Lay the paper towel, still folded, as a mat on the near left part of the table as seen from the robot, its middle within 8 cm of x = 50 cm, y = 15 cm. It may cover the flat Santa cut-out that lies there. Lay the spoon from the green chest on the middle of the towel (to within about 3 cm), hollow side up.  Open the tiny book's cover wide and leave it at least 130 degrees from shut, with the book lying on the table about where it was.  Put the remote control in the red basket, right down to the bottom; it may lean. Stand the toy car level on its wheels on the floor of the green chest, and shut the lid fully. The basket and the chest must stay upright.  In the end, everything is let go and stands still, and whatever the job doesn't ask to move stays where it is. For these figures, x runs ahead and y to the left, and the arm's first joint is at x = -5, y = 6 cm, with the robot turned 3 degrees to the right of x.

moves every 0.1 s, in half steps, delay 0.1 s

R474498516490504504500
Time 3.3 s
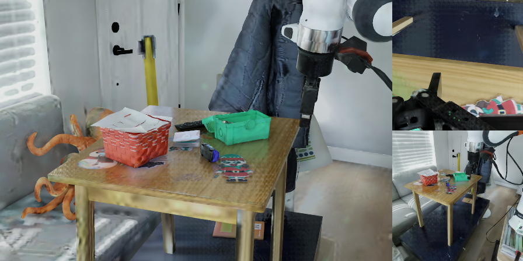C519 R564593525496598518475517405088e686516508

R450496529477506510500
R438494536471508512500
R424492545465508512500
R412490547463508513500
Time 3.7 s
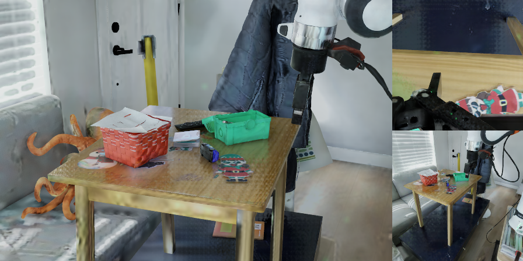C519 R558593529491599508470505405088e683515510

R417488540467506513500
R414490543467506513500
R410488544464508514500
R417488540469506513500
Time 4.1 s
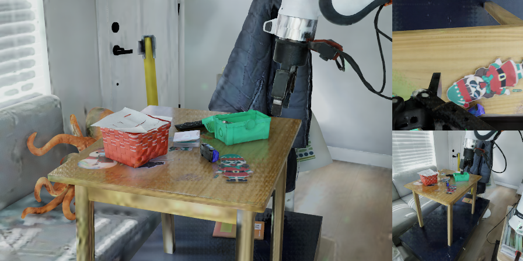C519 R549592534485599493466489406088e676513514

R413490545467508513500
R408492547466508515500
R416494544469506513500
R412496549468506515460
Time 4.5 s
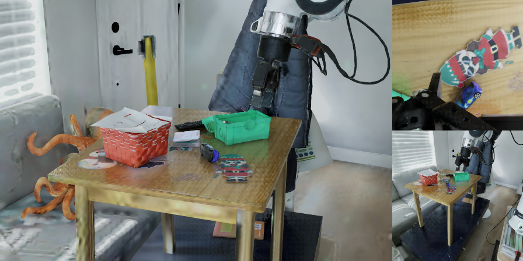C519 R537591540477594476463469413088e666512519

R407500549466508516460
R415498546469506513460
R411502551468506515469
R408504552466508515479
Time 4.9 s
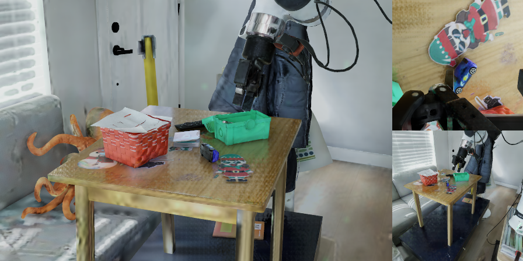C519 R526592547469587462462452421055e655512524

R418504545469506513490
R416508549469506513500
R414508548466504515500
R422506544469504513500
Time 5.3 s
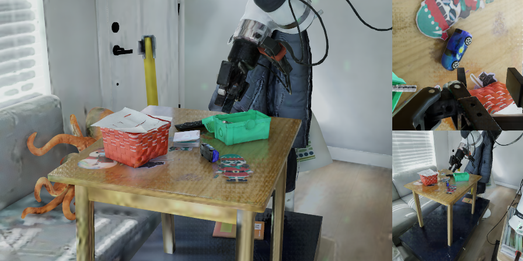C519 R516594552461579453461439431045e645514528

R419508547466504515500
R419508547466504515500
R422506544469504513500
R441504535477500510500
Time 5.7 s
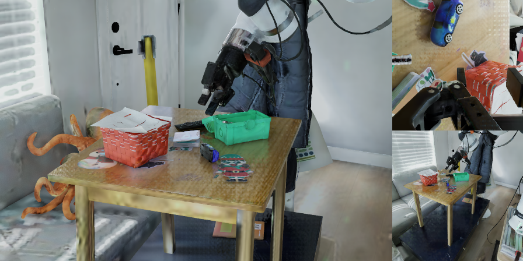C519 R505596559452566442463425445045e634518534

R450500529481500510500
R454496525482500508500
R459492522484500509500
R463494522486500509500
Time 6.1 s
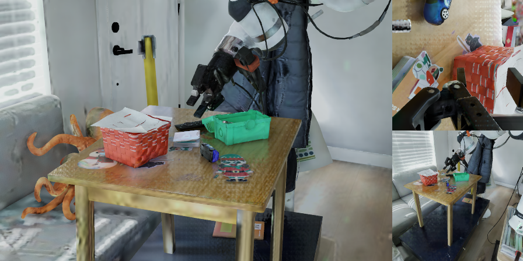C519 R499598563449559437464419453045e627522538

R468496520486498507500
R472496517489498506500
R474494516489498506500
R475494514489498506500
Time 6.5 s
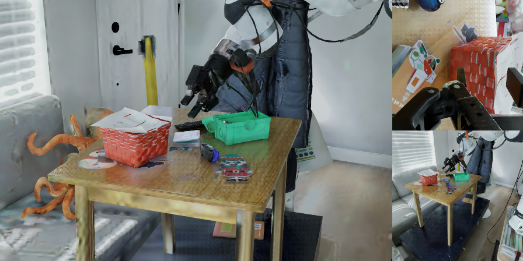C519 R495598565447555435465417457045e623525540

R475494514489498506500
R478494511491498507500
R484492507493498506500
R490490504496498505500
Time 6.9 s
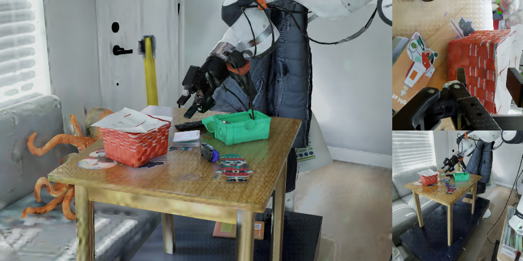C519 R493599566446552434466415460045e621527542

R493488502496496505500
R493488502496496505500
R495488502497498503500
R494492504
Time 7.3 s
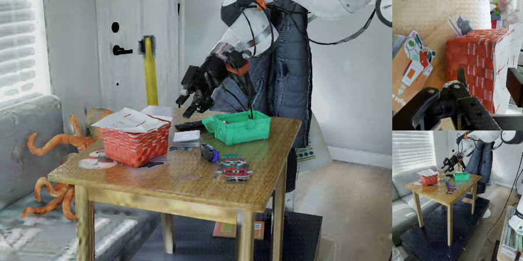C519 R493598566446551433467414461045e621527542

R497496503
hold
hold
hold
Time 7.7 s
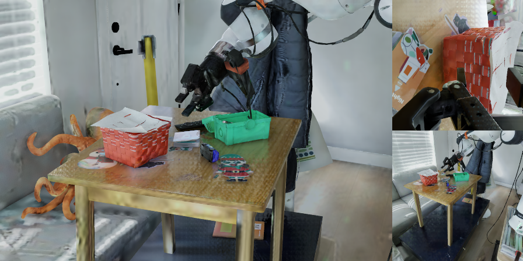C519 R492598567446550433468414461045e620528543

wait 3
R504504489
R509506478
R493506458
R478506442
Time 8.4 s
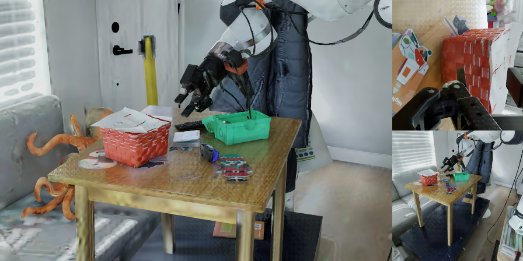C519 R492598565447550432468413462045e620528543

R467506437
R460506439503506499500
R467508453503508499500
R473508466503508499500
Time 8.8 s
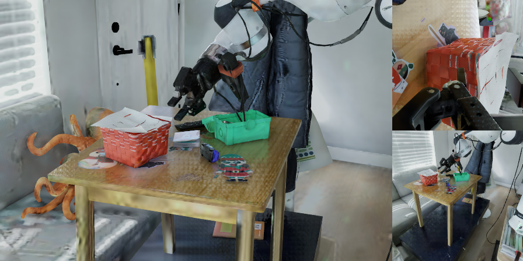C519 R486597555447549431470413461045e619528541

R485510483501508496500
R493510495501508496500
R497510503501508496500
R499508504503508497500
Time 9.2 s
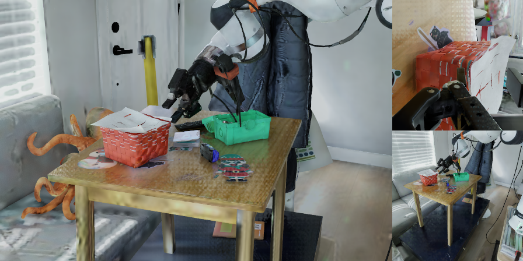C519 R485598553447549431470413461045e618528540

R499508504503508497460
R500508504501506496460
R502506501501506496460
R503504499501504498469
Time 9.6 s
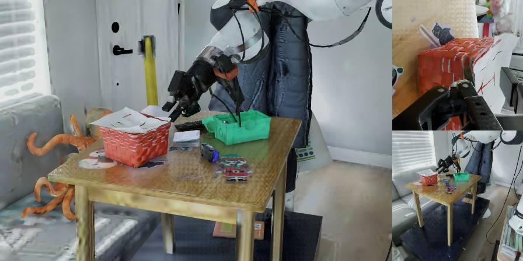C519 R484598554446549432469413462022e618528540

R504500500501502498479
R505496498500500500489
R506494500
R506494500
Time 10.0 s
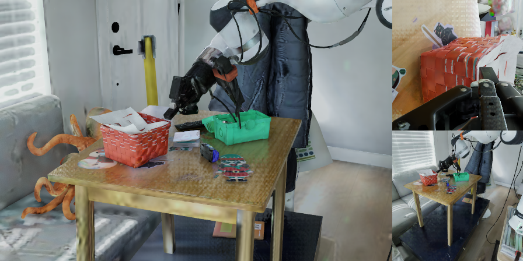C519 R484599553445550433468413462000e618528539

R511450500503506499500
R514408497503510497500
R517370496504514495500
R524352494507514492500
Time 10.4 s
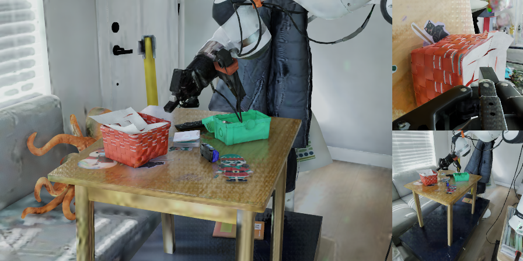C519 R484589554443550435466413464000e622525537

R524396494507510492500
R519446497505506493500
R511494500504502495500
R505524504504500495500
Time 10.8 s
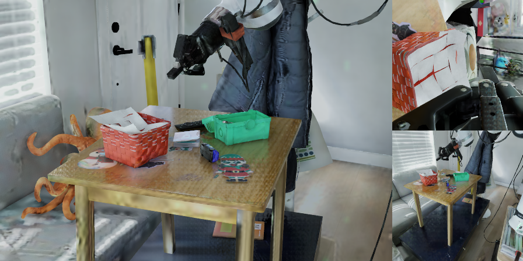C519 R487572552440551438463414464000e629520534

R500530506504498495500
R498522506504498495500
R496514505
R494506504
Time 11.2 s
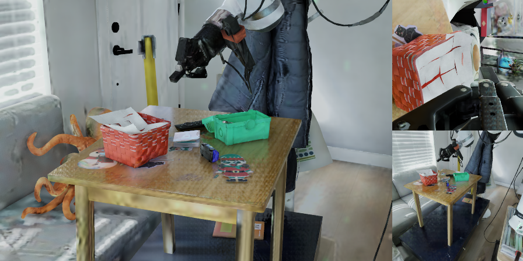C519 R488576553441553439462415464000e630520534

R492502503
R492498503
R492496503
R493496502
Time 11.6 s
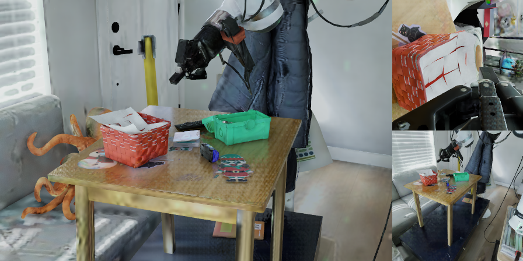C519 R487576553441554439461416463000e629520534

R496498500
hold
hold
hold
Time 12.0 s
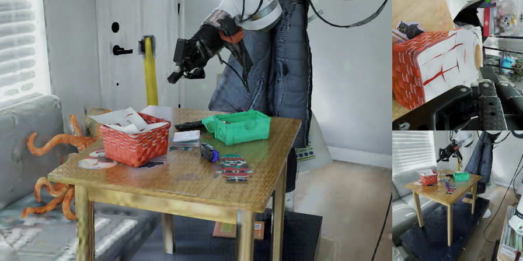C519 R487576553441554439462416463000e628521534

hold
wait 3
R485516516500496504540
R470532533501494509540
R458544546500492511540
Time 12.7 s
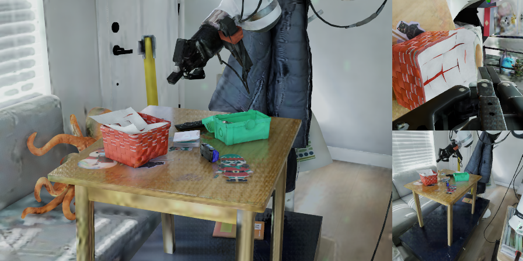C519 R486577554441554439462416462008e627521535

R447554558499490513538
R439554562498488516528
R438546559497488518519
R434544558497488518509
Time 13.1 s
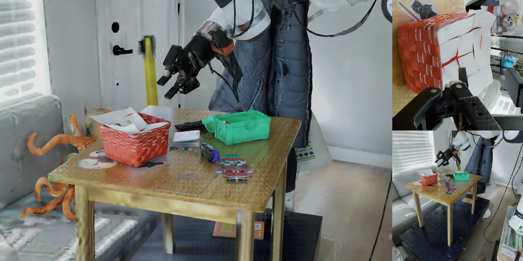C519 R480585561442553439465415460046e620527540

R435540556497488518500
R438536553497488518500
R450522538496490516500
R456516534496492516500
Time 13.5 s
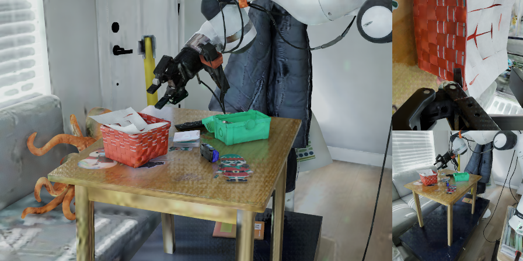C519 R472594570442551436471414458051e610537547

R461510528496492516500
R466504525496492516500
R469504524497494514500
R474502522497494514500
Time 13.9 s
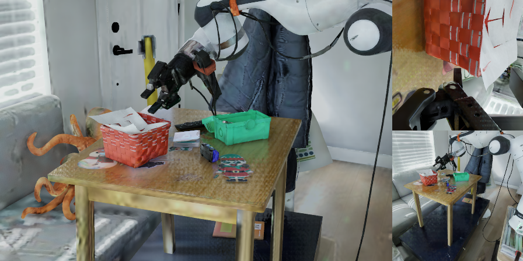C519 R468598573442549435474413458051e606544550

R477500519497494514500
R479500515495494513500
R481498516495496513500
R481498514496496511500
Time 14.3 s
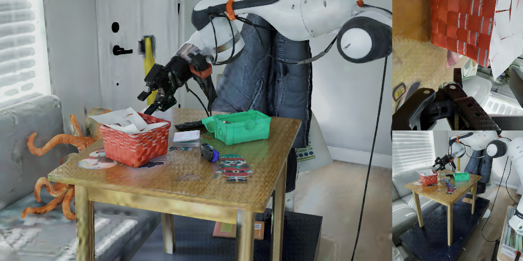C519 R466600576442548434476413457051e603549553

R484496513496496511500
R488494508496496511500
R491490505496496509500
R494488504496496509500
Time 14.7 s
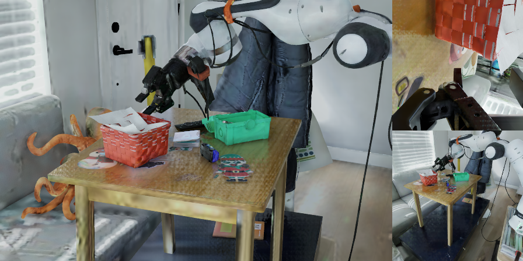C519 R465601577442548434477413457051e602551554

R495486502496496509500
R497488503496496509500
R497490503497498507500
R499496504498498506500
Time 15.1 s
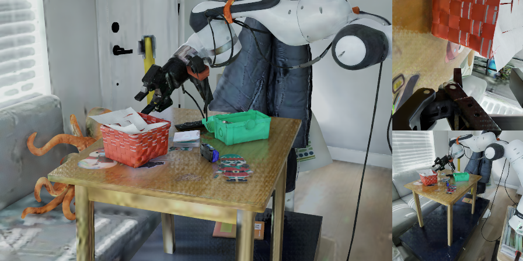C519 R464599577441545433480412458051e602552555

hold
hold
hold
hold
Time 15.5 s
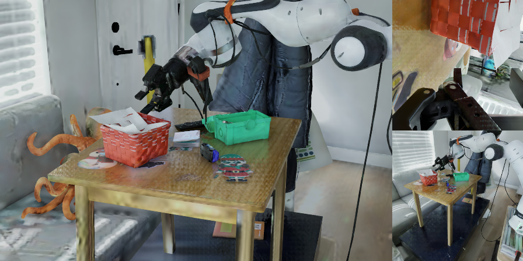C519 R464599577441544432482411458051e602553556

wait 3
R492500488
R482500476
R474500464
R468502461
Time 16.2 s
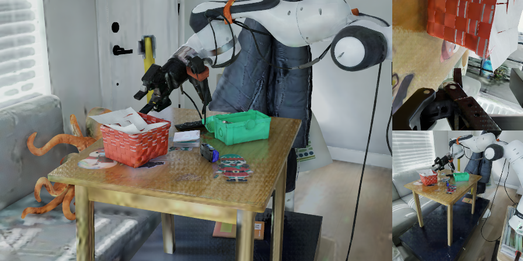C519 R463599575442543431483411458051e601553555

R470504473
R471504482501506498500
R472504489501508498500
R474504490501508496500
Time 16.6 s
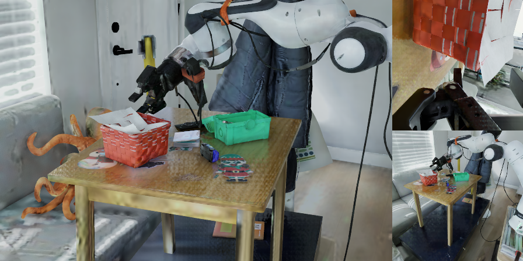C519 R460599570443543430484411458051e600554553

R475502492501508496500
R474502490501508496500
R474504490501508498500
R474504490501506498500
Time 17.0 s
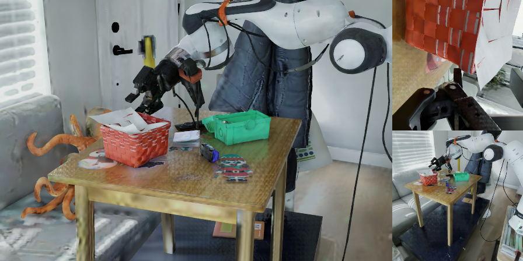C519 R458598568442543431484411458051e599554553

R478506496501506498500
R480504501501506496500
R483504504501508496500
R487504506501508496500
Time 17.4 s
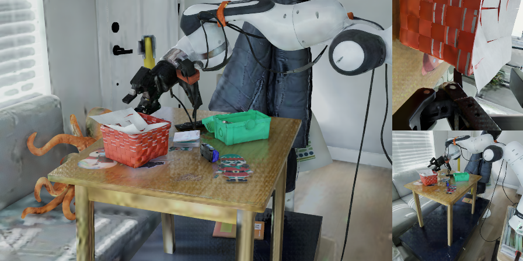C519 R457599566442543430484411458051e599555552

R488504504501508496500
R488504504501506496500
R491504501501506496500
R495504502
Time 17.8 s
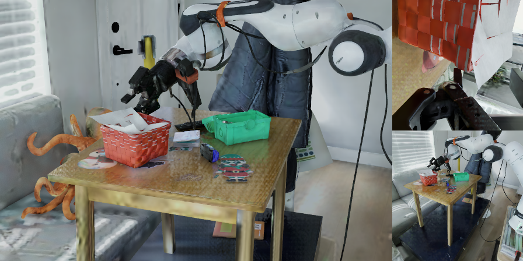C519 R456599567441543432482411459051e598555552

R499504502
R501504503
R503504503
R504504501
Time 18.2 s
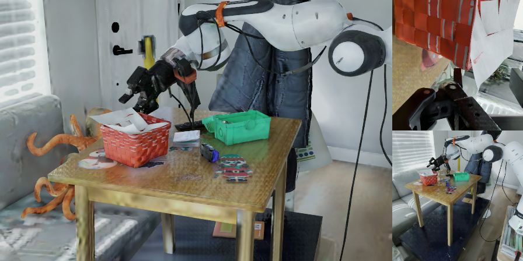C519 R455599567440544432481411459051e598555552

R504504501
R504502501
hold
hold
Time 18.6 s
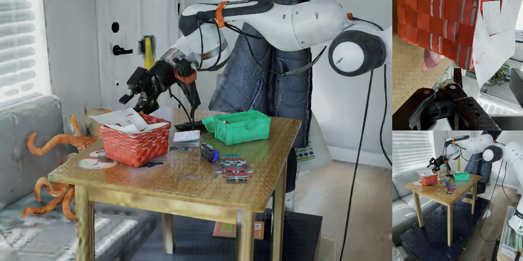C519 R455599567441544433481411458051e598555552

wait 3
R503500499500498500460
R503500497500498500460
R505500498500498500460
R506498496499498502463
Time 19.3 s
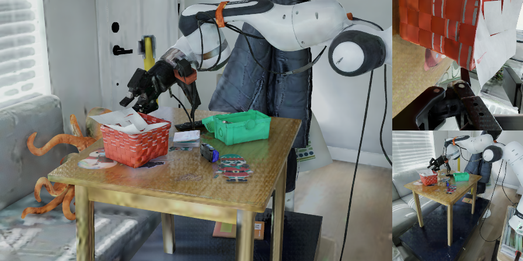C519 R455599567441544433481411458028e598555552

R506498496499498502473
R506498496499498502483
R506498496499498502487
R506498496499498502487
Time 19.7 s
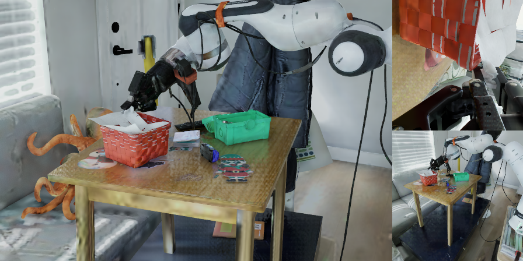C519 R455599567441544433481411458014e598555552

R509474493501502498487
R513450490500506496490
R521426485500510494490
R524412482501514492489
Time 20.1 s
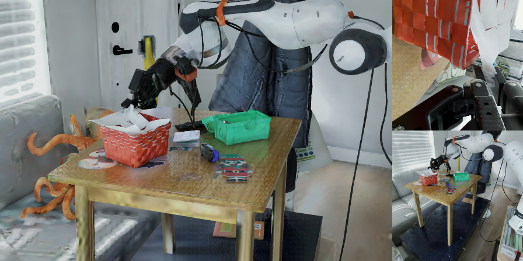C519 R456595566440544433480411459012e600552550

R536402475504518489489
R542396471506520485489
R549394468504522484490
R554394466504522484490
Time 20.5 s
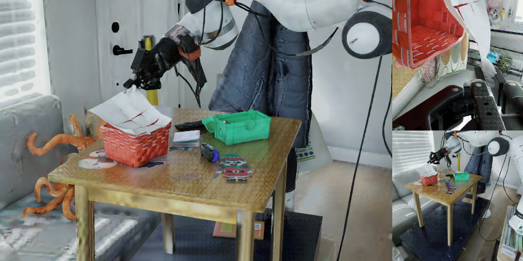C519 R459580563438548438474413459012e606542546

R544428475503518488490
R534462485501512492490
R519492495500508494490
R509510504500506496490
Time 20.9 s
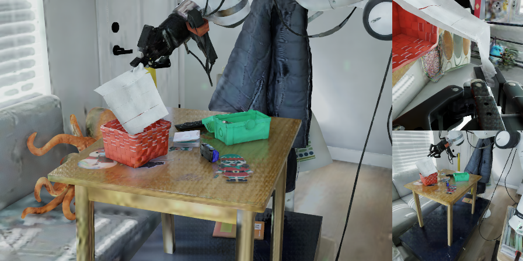C519 R465569560437551442468414459012e612533541

R502512505501506496490
R499506502
hold
R499494497
